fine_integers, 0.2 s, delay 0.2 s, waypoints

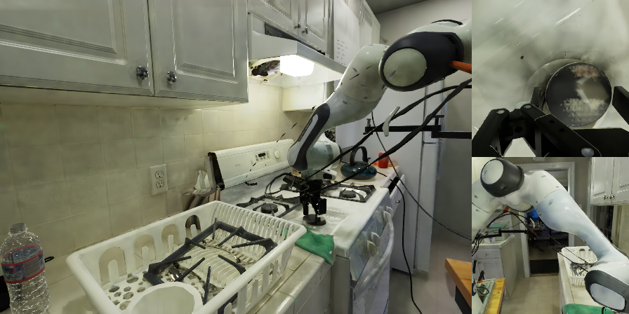R 524 -379 -6, 0 0 -100, 69 -73 0, 76. Camera 397 534 385, 44 -88 -15, -89 -45 -3
52381,-37902,-627,29134,11631,-27,7632

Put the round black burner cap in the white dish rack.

52232,-37751,-609,29164,11674,-52,2684
